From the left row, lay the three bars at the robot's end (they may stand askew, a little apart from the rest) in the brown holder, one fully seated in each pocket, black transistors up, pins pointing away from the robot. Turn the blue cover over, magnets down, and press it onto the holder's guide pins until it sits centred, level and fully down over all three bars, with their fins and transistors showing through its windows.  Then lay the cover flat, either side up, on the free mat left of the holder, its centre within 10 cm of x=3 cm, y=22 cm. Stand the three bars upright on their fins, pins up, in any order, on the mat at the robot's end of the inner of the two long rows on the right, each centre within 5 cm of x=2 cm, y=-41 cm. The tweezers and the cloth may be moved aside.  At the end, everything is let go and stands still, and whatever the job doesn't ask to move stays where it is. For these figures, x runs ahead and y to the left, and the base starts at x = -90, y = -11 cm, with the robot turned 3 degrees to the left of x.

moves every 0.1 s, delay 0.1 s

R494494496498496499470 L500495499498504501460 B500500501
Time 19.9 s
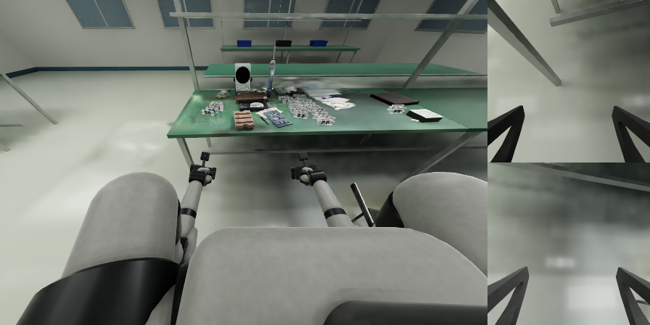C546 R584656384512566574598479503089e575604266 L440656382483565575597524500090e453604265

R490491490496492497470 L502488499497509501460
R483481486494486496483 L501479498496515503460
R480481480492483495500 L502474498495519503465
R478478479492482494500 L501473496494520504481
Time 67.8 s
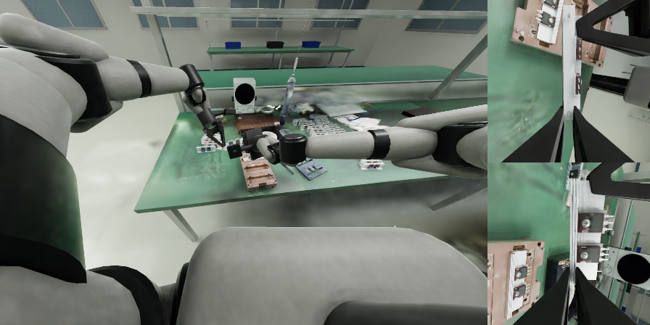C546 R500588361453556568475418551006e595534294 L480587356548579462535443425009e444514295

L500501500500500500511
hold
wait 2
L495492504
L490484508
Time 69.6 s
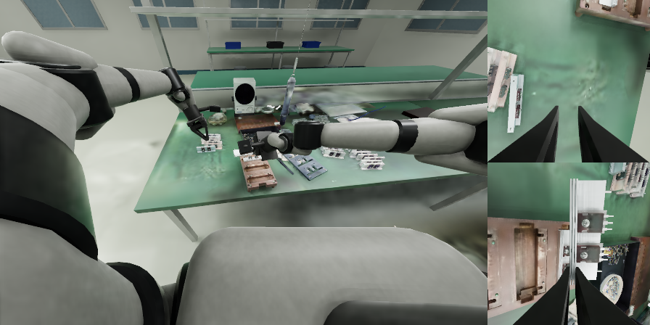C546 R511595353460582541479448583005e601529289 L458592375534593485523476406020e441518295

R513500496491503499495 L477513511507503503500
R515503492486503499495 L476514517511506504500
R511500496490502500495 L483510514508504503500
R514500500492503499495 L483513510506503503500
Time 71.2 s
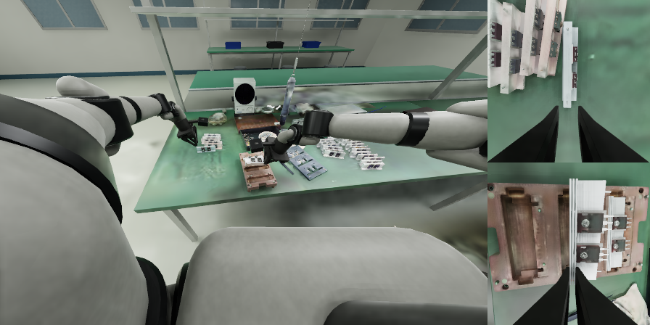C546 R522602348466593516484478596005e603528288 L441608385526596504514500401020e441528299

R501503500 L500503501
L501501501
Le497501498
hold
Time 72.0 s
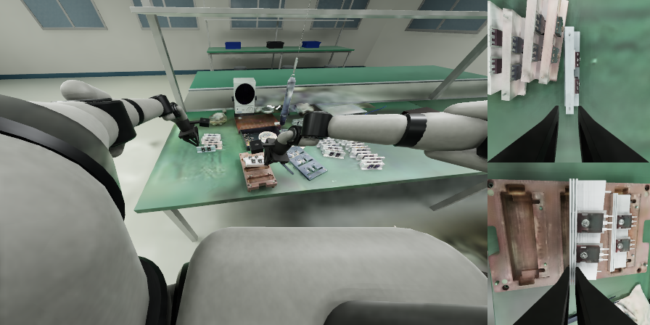C546 R523603348467593515484479597005e602528288 L442609386527596504513501401020e441529299

hold
hold
hold
hold
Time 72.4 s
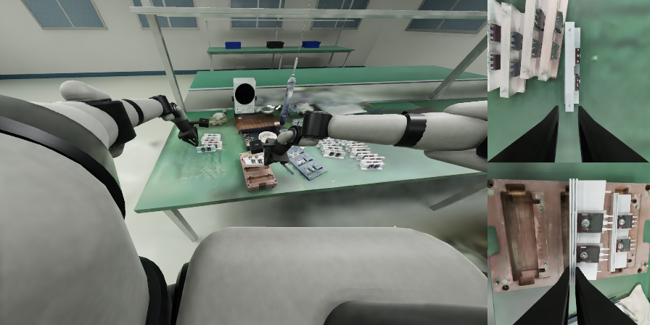C546 R523603348467593515484479597005e602528288 L441609386526596504513501401020e441529299

hold
R499503499500501497495
R499506499500501495495
R498506500501500494495
R499502502502500496495
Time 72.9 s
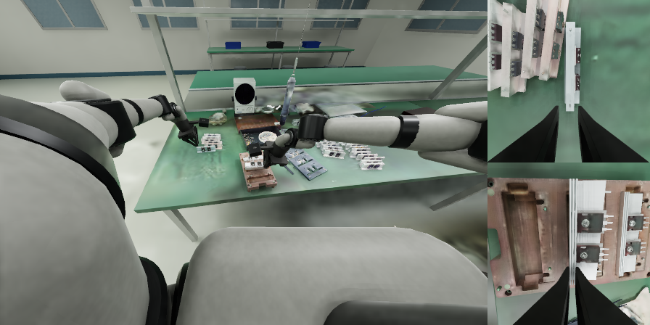C546 R522606347471595514484481597005e601529289 L441609386526596504513501401020e441529299

R501502502501500497495
R503501501
R503500501500501498495
R505498500499501497495
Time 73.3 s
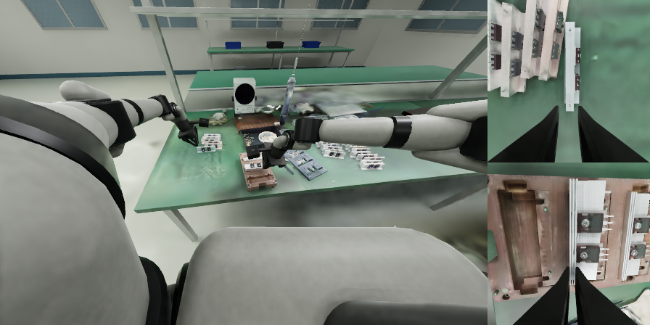C546 R522607347474595514483481597005e599529291 L441609386526596504513501401020e441529299

R505498499498500496495
R505498499496500495495
R505499499494500495495
R504500500491500495495
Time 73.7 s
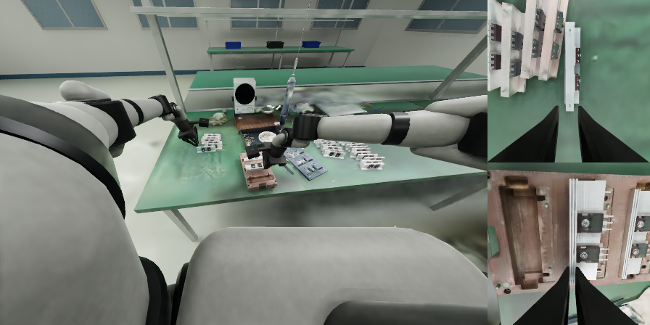C546 R523607346478597510481485597005e598528292 L441609386526596504513501401020e441529299

R502501500490500494495
R501502500492500494495
R501504500495500493495
R502506500497500494495
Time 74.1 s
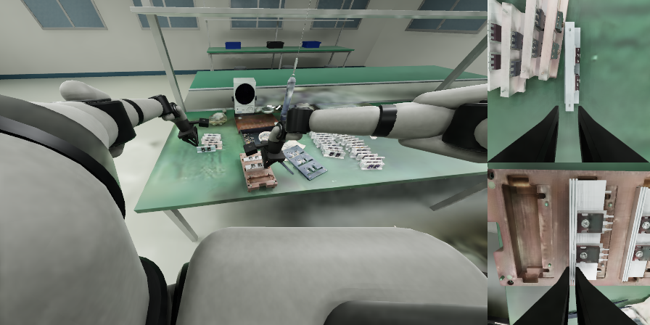C546 R523607347485599500480497598006e593526295 L441609386526596504513501401020e441529299

R501506499499501496495
R501504499
R500500500500500500495
hold
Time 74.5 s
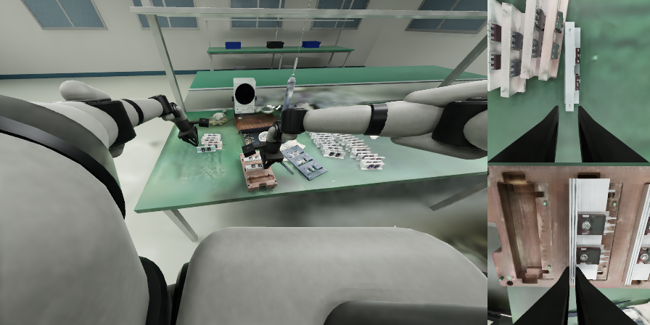C546 R523608347489599498480500598006e591526297 L441609386526596504513501401020e441529299

hold
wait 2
R501500500
R503499499
R503499498
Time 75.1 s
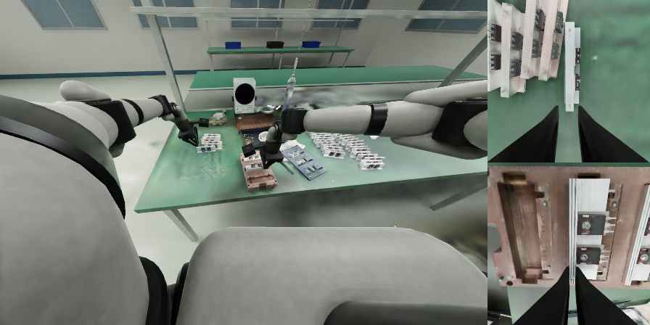C546 R523608347489599498480500598006e591526297 L441609386526596504513501401020e441529299

R504500498
R503502498500501498495
R501503498501501497495
R501504498501501495495
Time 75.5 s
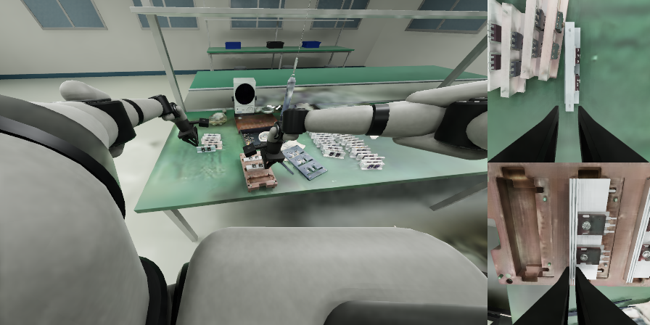C546 R524608347490599498480500598006e591526296 L441609386526596504513501401020e441529299

R502504498500501495495
R501504498500501495495
R501503498500501495495
R501502497499500497495
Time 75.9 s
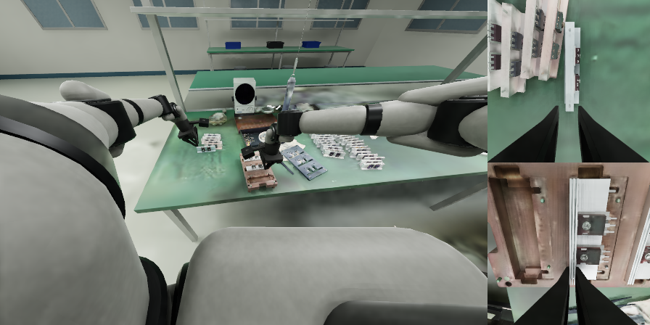C546 R524609347495600500481499598006e589526298 L441609386526596504513501401020e441529299

R501501498
R502501498
R502501498
R502502498
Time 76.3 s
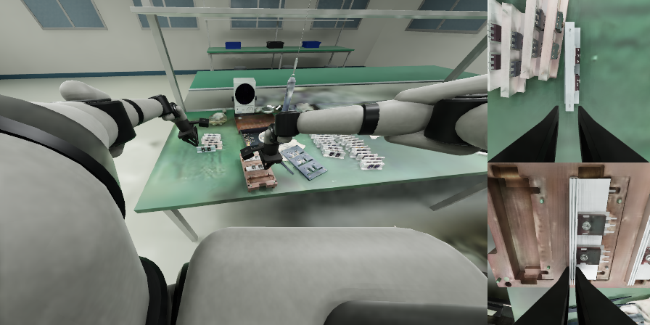C546 R524609347497600500481499598006e588525298 L441609386526596504513501401020e441529299

R501502498
R501501498
R501501498
R500501498
R500501498
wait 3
R500501499500500500514 L500503500
R500501499500500500511 L500507499501500500500
R500500500500500500509 L499507499
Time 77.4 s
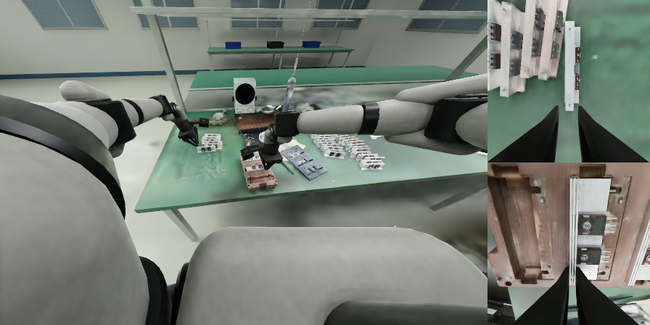C546 R524609346498600500481500598011e588525298 L441609386526596504513500401020e441529299

R499499502 L500507500
R499499502 L498507501
L499506501
L498507500
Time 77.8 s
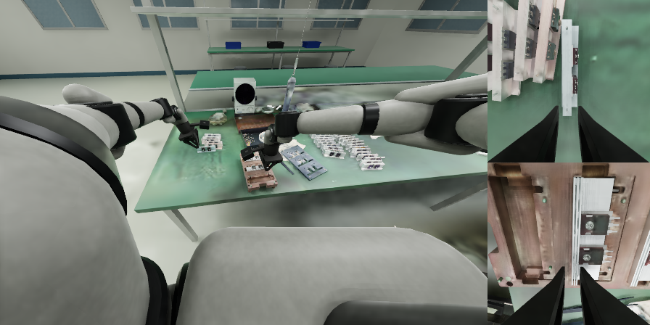C546 R524609346498600499481500598015e588525298 L441612385526596504514500401020e441530299

L500507502
L500506501
L501507501
L501507502
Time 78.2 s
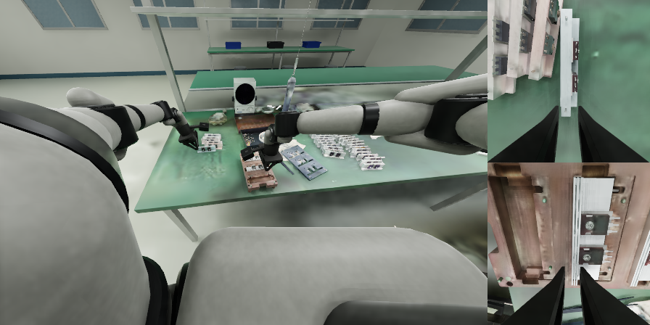C546 R524609346498600499481500598015e588525298 L441614385526597504514500401020e441532299

L501506502
L501504502
L501502502502500500500
L501501502
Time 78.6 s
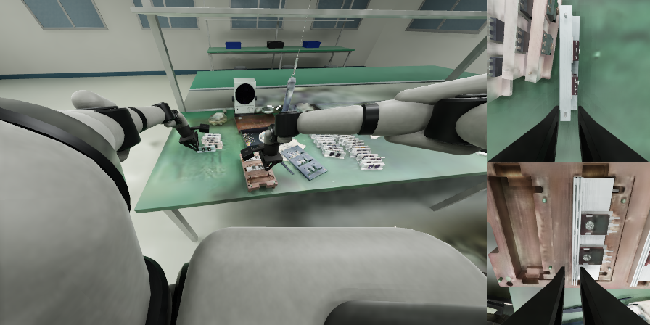C546 R524609346498600499481500598015e588525298 L441616385526597504514500401020e441532300

hold
L500501501501499500481
L499501501501499500481
L500500500500500500492
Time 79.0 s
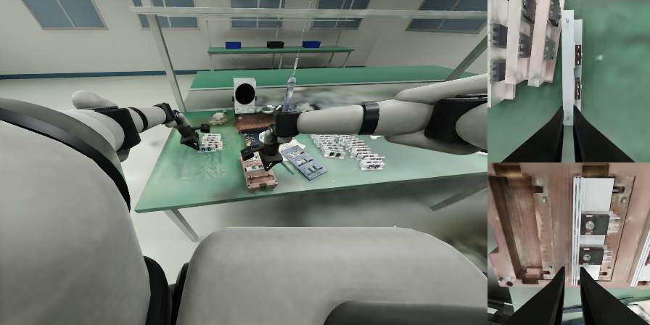C546 R524609346498600499481500598015e588525298 L441616385526597505514502401009e441532300

L500500500500500500492
L500500500500500500492
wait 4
R500492500 L501499499
R500485500 L501499497
R497476501505499502504 L500489496
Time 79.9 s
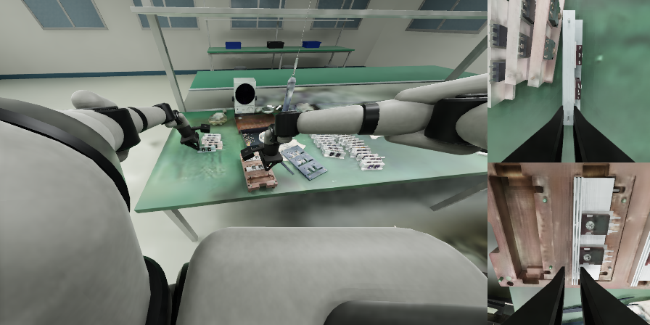C546 R524608346498600498481501598015e589524297 L442616385526596505513501401009e440531299

R493469504510498504500 L499479496
R490474505514496506500 L500470497500499500492
R491481507517496507500 L502468496
R490486505517495507500 L513473489495497498492
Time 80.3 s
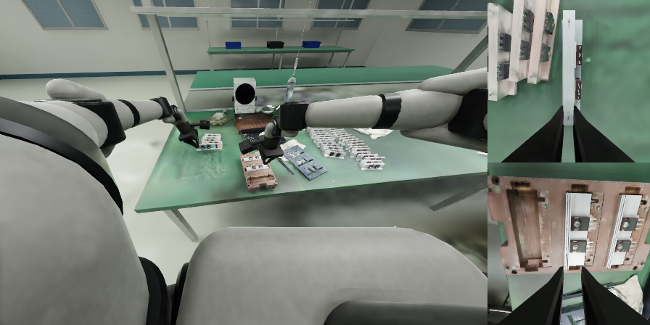C546 R520598348490598516476482596018e592521294 L443607383526596505514501401009e438527296

R490487505516495507500 L523479483490495497492
R493493503510497505500 L518487488492496498492
R493493503510497505500 L520487489493497498492
R491490505514496506500 L524487484490495497492
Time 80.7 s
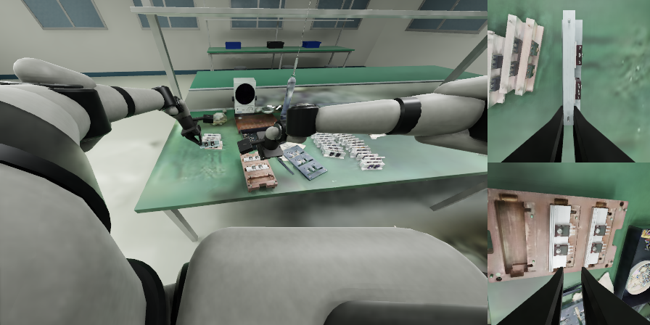C546 R517594349482593531474465590018e596521292 L449602378529596496520490402009e438522294

R492491502510496505500 L523489487492497497492
R493493502510496505500 L521487489492497498492
R491491504513496506500 L526487484489495497492
R492494500510497504500 L525489487492497497492
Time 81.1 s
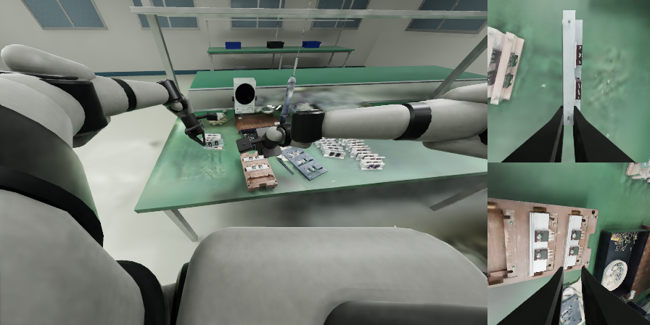C546 R514589351473585545473448581018e598523290 L456598372533593486527477407009e439519294

R492494500510497504500 L527488488492498497492
R490490502513495506500 L527487483489496497492
R493494501510496505500 L523489487492497498492
R494495501509497504500 L525488489493498498492
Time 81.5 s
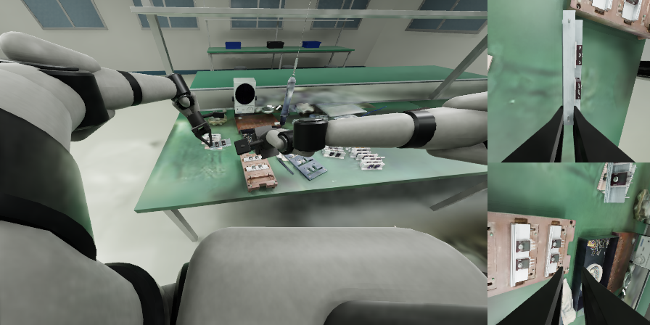C546 R510585352465574557473434570018e600524289 L466594366538589476531464412009e441517294

R492494502510497504500e500498499 L523489487491496498492
R490494500510496505500e499498499 L524489486491497497492
R495496501506497503500 L516493492495499498492
R495498506504498502500 L512494494496499498492
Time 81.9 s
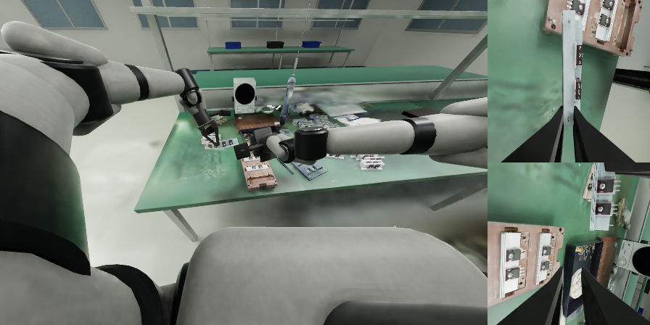C546 R507584352458565563474425561018e600525288 L474591361542585469534454418009e443515295

R494500510504499501500 L511494493496499499492
R493502509504499501500 L513494493496499499492
R492503505503499502500 L513494494497500498492
R494503505503499502500 L511495495497499498492
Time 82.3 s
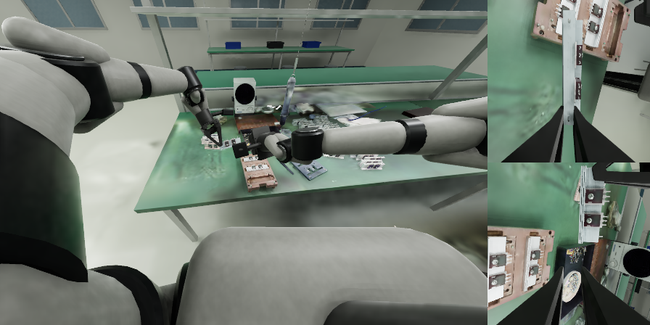C546 R505583355456561566475421556018e599526289 L477589359544583466535449421009e444514295

R495503505e495500504 L509495495497499499492
R495502505502499501500e494499504 L509495496497500499492
R495502504502499501500 L510495496497500499492
R495500504503499501500 L509496496
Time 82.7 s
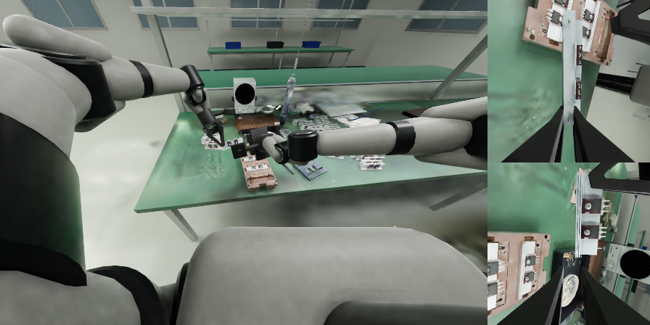C546 R503585357454558567476419554018e598527291 L480588357546581464536446424009e445514295

R497501502 L506497498
L503498499
L501498500
L502498500
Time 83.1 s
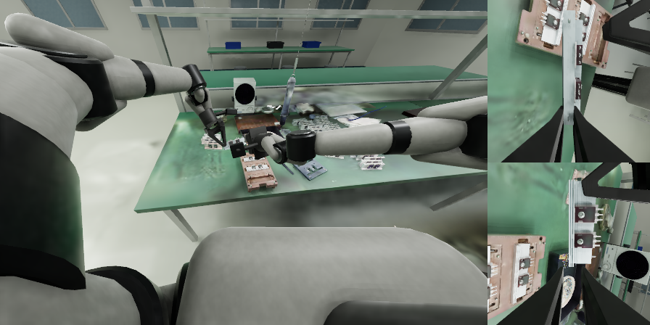C546 R502584358453557568476418552018e597528292 L481587357547580463536445425009e445514296

L502499500
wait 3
R499502501
R497504504
R498503503
R497503503
R497502504
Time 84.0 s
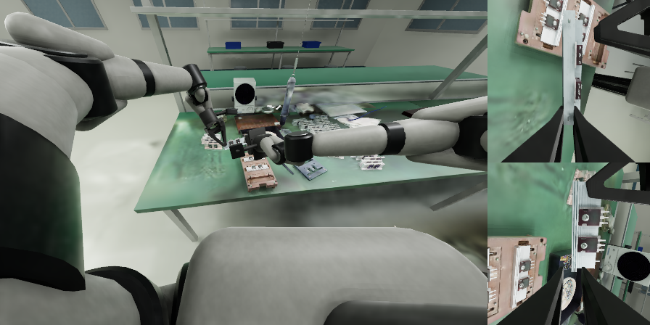C546 R502586359453557568476418552018e596529293 L482587357546580463535445425009e445514296

R497502504
R497502503
R496502504
R497501504
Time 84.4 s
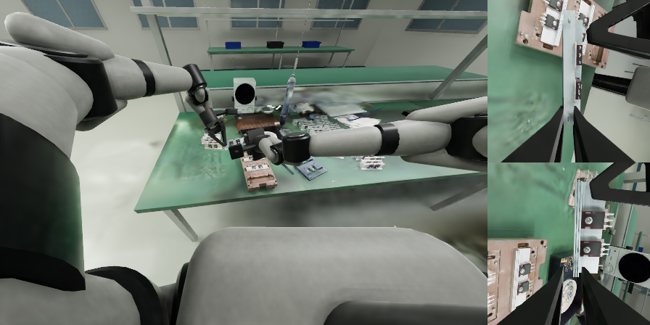C546 R501588360454557568475418552018e595530294 L482587357546580463535445425009e445514296

R497501504
R496501505
R497501504
R497499503
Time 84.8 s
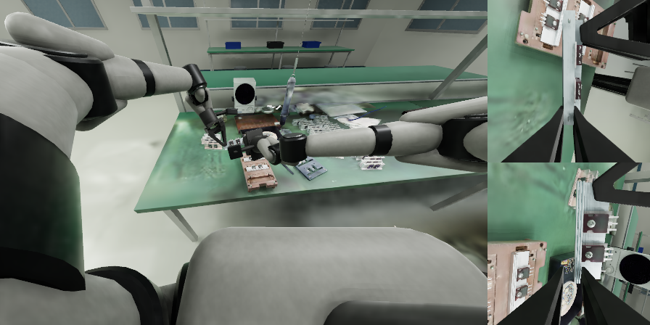C546 R500589361453557568475418552018e594531295 L482587357546580463535445425009e445514296

R499499503
R500499503500501500482
R500499501499501500482
R500499500499501500493
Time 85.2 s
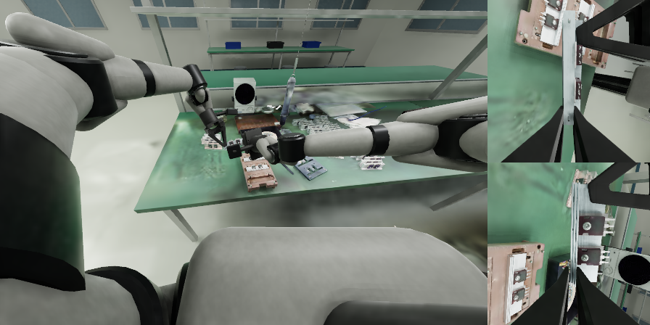C546 R499588362453556568476418551006e594531295 L482587356546580463535445425009e445514296

R500500500499501500495
R500500500499500500495
R501500500500500500495
hold
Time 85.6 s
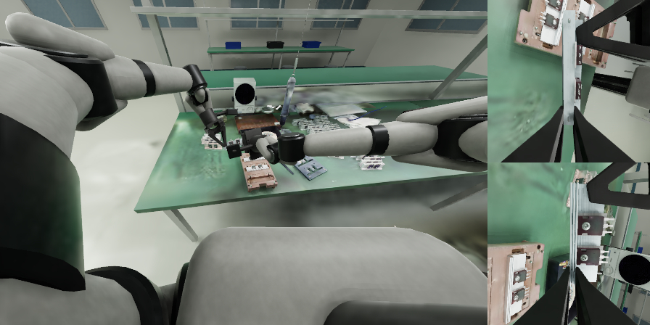C546 R499588362453557568476418552005e594531295 L482587356546580463535445425009e445514296

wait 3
L500500500500500500514
L500499500500500500512
L499500500500500500511
L499500500
